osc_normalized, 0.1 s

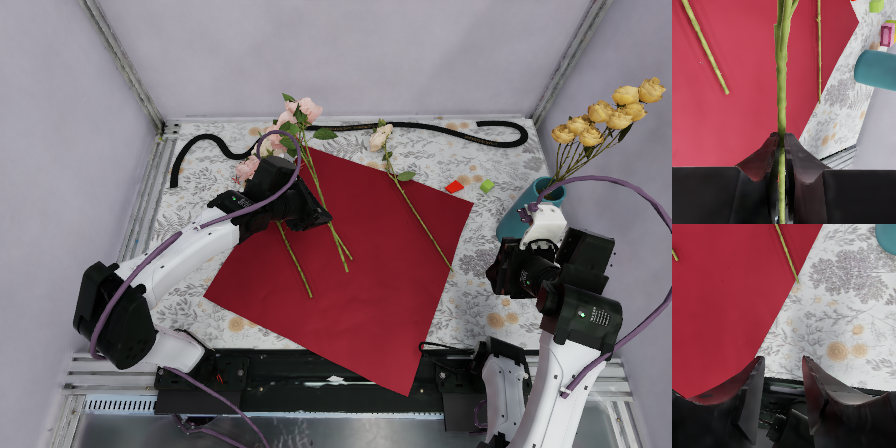R 147 -296 251, 71 16 -69, 9 -99 -14, 27. L 302 36 191, 51 -51 -69, 18 -72 67, 5. Camera -152 -15 950, 49 3 -87, 2 -100 -3

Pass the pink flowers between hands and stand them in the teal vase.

[0.094, 0.072, 0.112, 0.067, -0.082, 0.175, 0.24, 0.008, -0.057, 0.063, -0.050, -0.150, -0.111, 1.00]
